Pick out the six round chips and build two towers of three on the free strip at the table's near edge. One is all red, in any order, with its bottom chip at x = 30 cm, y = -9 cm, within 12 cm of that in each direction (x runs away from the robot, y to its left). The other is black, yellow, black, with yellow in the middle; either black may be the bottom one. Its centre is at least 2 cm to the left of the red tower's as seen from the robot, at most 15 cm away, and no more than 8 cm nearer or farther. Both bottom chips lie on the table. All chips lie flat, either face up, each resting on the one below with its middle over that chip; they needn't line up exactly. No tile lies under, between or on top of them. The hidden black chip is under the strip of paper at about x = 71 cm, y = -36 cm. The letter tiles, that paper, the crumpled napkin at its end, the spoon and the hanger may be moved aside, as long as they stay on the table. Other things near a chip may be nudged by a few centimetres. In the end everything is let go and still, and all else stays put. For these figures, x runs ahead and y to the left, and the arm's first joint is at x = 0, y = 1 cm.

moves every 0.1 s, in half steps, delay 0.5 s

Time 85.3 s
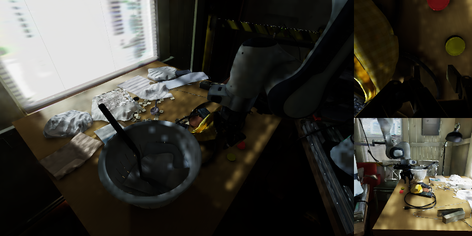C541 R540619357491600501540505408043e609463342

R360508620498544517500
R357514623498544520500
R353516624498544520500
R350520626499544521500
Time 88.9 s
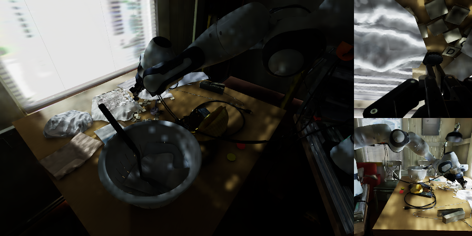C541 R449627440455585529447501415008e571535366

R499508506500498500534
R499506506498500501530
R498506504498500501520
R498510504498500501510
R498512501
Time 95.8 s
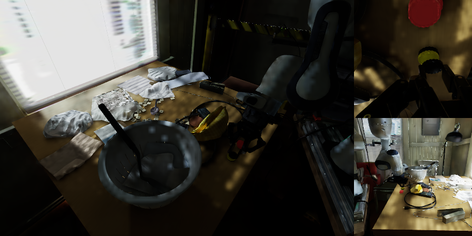C541 R551626346460585465566501425029e627484395

hold
hold
hold
hold
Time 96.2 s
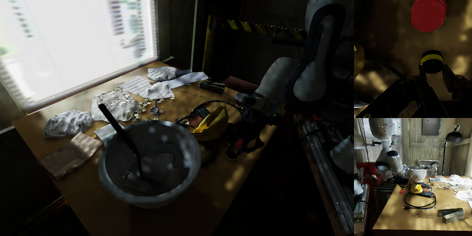C541 R550627347459584466564500424029e627486396

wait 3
R503498500
R503500500
R503500500502500499514
R503500500502500499513
R503496500502498499513
R503494500502498499505
R501478502
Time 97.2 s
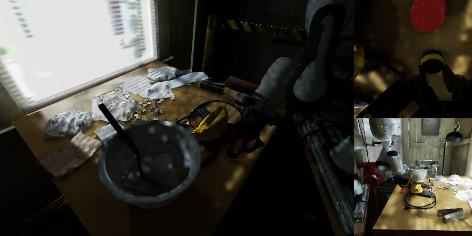C541 R550627347459584466564500423029e627486396

R500464500
R497440503
R495424507
R496426511
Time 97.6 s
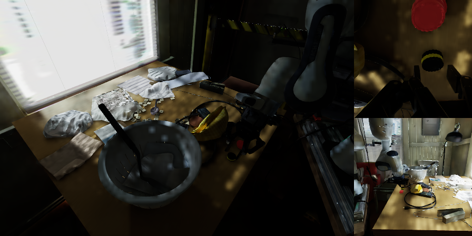C541 R550627347459585466564500423042e627485396

R497436515502498493500
R506462513502498493500
R510482510501498494500
R512496505
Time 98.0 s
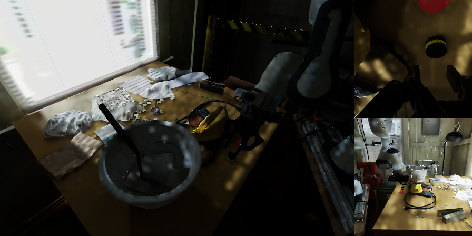C541 R547621346457584466564502423042e629482393

R511500504
R508500501
R507500502
R505500503
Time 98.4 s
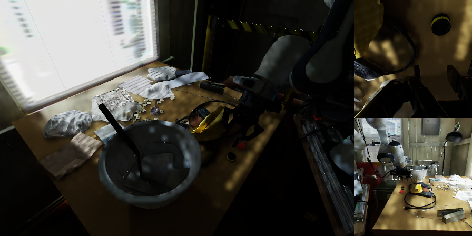C541 R544612348457584467564502423042e636474387

hold
hold
hold
hold
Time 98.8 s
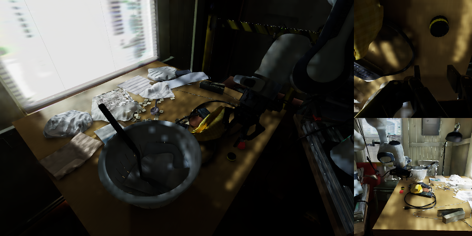C541 R545612348459585467564501423042e637473386

hold
hold
hold
hold
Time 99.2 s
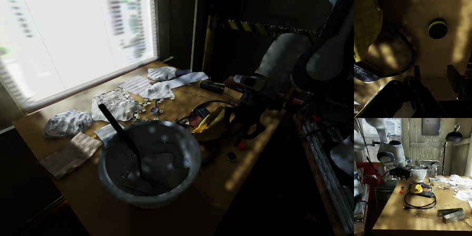C541 R546612349459585466564500423042e638473386

hold
hold
hold
hold
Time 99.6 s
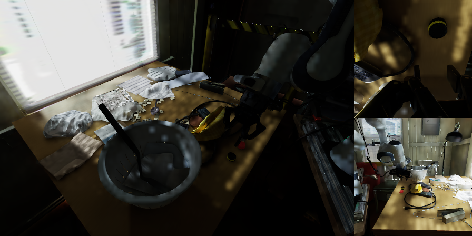C541 R546612348459585466564500424042e638473386

hold
hold
hold
hold
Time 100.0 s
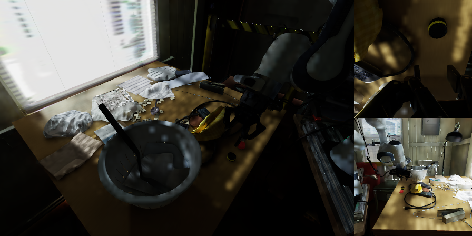C541 R546612348459585466564500424042e638473386

hold
hold
hold
hold
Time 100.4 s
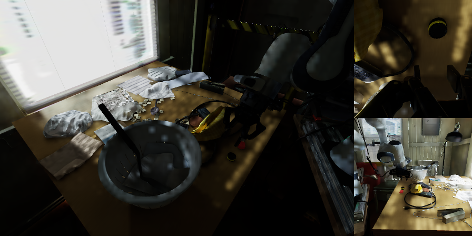C541 R546612348459585466565500424042e638473386

done
